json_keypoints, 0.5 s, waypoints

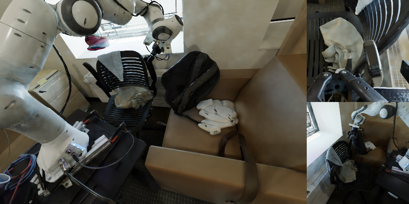R 699 10 94, -10 71 -70, 96 25 11, 78. Camera 30 -551 533, 51 48 -71, 52 -83 -19
{"arm": {"points": [711.6, -74.9, 177.8, 652.5, -1.9, 88.6, 746.5, 22.5, 99.7]}}

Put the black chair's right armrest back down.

{"arm": {"points": [716.0, -76.4, 175.0, 663.8, -17.1, 72.4, 740.7, 31.3, 107.6]}}
